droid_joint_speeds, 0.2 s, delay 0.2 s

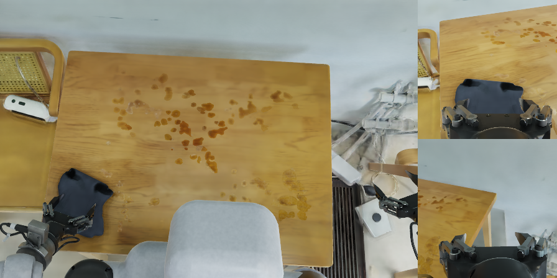R joints -132 53 109 123 51 -33 -52, 296 -442 181, 75 32 -58, 38 -92 -1, 88. L joints 150 -65 -85 -143 -45 20 23, 224 341 54, 71 -19 -68, -26 -96 0, 88. Camera -22 -18 1414, 30 2 -95, 5 -100 0

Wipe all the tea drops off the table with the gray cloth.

[0.00, 0.00, 0.00, 0.00, 0.00, 0.00, 0.00, 0.00, -0.02, 0.02, 0.14, 0.07, 0.10, -0.10, -0.03, 0.00]
